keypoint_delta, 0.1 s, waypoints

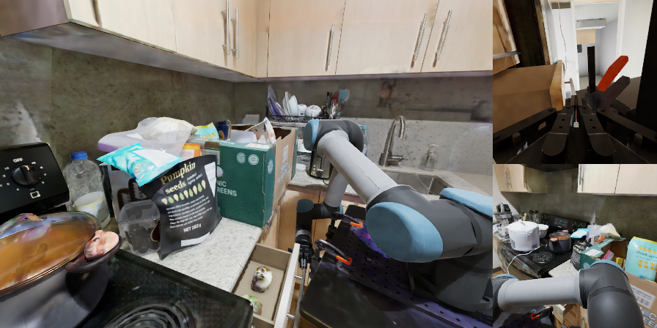R 219 576 577, -28 -13 -95, 96 -9 -27, 1. Camera 885, 0 31 95, 100 -1 0

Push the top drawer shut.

R492506478504497499495498501
